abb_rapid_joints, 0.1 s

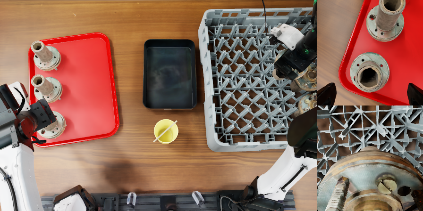R joints -17 117 117 -86 2 -59, 385 -368 199, 5 -4 -100, 67 -74 7, 93. L joints 28 65 53 -48 0 0, 252 374 182, 45 22 -87, 45 -89 0, 76. Camera 42 30 909, 30 -1 -95, -3 -100 0
T_ROB_R: MoveAbsJ [-16.8,117.2,117.1,-85.8,2.4,-59.5], vmax, fine, tool0;
T_ROB_R: g_MoveTo 93.2;
T_ROB_L: MoveAbsJ [27.9,65.2,52.5,-48.2,-0.4,-0.1], vmax, fine, tool0;
T_ROB_L: g_MoveTo 75.7;

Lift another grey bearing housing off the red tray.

T_ROB_R: MoveAbsJ [-16.6,117.6,114.8,-85.0,2.4,-58.7], vmax, fine, tool0;
T_ROB_R: g_MoveTo 52.5;
T_ROB_L: MoveAbsJ [28.5,66.5,47.0,-42.1,-0.3,0.4], vmax, fine, tool0;
T_ROB_L: g_MoveTo 76.1;
